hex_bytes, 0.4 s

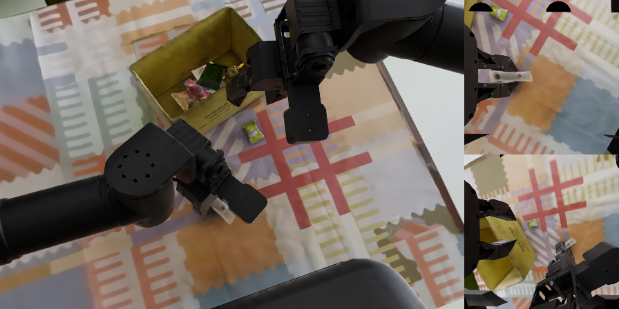R 39 637 294, -18 98 12, -98 -16 -14, 51. L -37 778 127, 6 100 -6, -66 0 -76, 23. Camera 793, 0 96 28, 100 0 0

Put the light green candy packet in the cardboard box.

90074EB4B8EE7E95098E4800800800800800800CFA
